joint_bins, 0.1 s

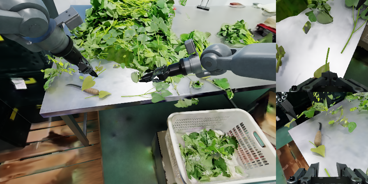R joints -127 -42 77 93 99 -9 -37, 519 -35 126, 16 83 -54, 88 -36 -30, 34. L joints 95 47 -60 -105 -97 37 23, 503 158 162, 26 -34 -90, -84 -54 -4, 1. Camera 105 41 556, 62 -10 -78, -7 -100 7

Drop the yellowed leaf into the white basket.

127 135 129 134 136 131 132 89 129 129 124 127 118 128 120 1
